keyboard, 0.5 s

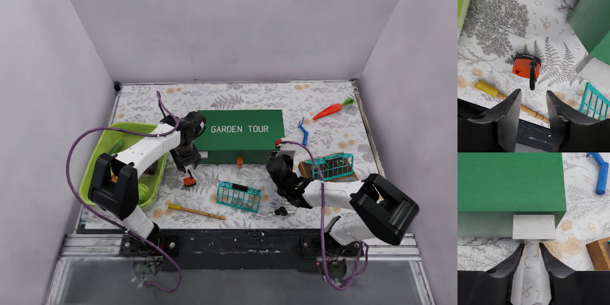R 157 894 495, 1 40 91, 100 -1 -1, 15. L -167 868 463, -15 97 19, 89 5 45, 31. Camera 972, -2 86 52, 100 3 0

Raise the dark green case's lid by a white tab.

R> r30 w8 i1 q1 x1 L> d5 r28 s29 i1 e18 l1 z22
